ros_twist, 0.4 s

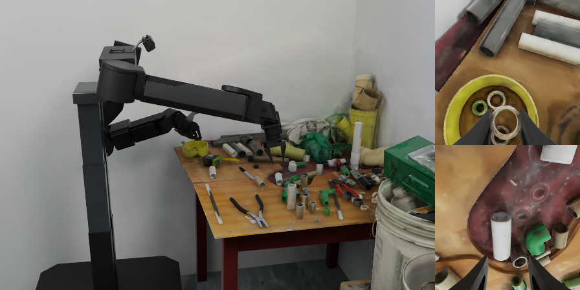R 572 23 67, 20 -13 -97, 96 -17 22, 37. L 291 314 75, 61 38 -69, 53 -85 0, 26. Camera 84 -1758 797, 13 93 -34, 99 -14 0

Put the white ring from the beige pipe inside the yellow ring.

right_twist: {linear: {x: 0.002, y: 0.000, z: -0.008}, angular: {x: 0.00, y: 0.00, z: 0.00}}
right_gripper: {position: 0.038}
left_twist: {linear: {x: 0.000, y: 0.000, z: 0.001}, angular: {x: 0.00, y: 0.01, z: 0.00}}
left_gripper: {position: 0.021}
